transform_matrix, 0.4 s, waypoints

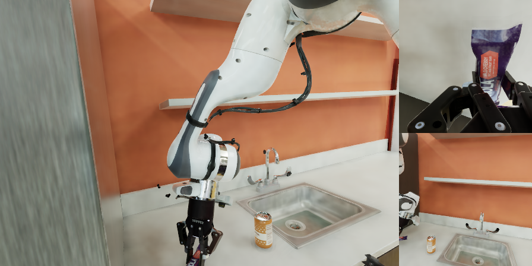R 405 288 177, -23 29 -93, -77 -63 0, 35. Camera -46 429 591, 92 -36 -13, -37 -93 -6
matrix: 0.590 -0.774 -0.231 0.405 -0.719 -0.633 0.286 0.288 -0.367 -0.003 -0.930 0.177; gripper: 0.035

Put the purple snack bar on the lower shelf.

matrix: 0.367 -0.918 -0.147 0.407 -0.851 -0.395 0.345 0.256 -0.376 -0.001 -0.927 0.305; gripper: 0.000
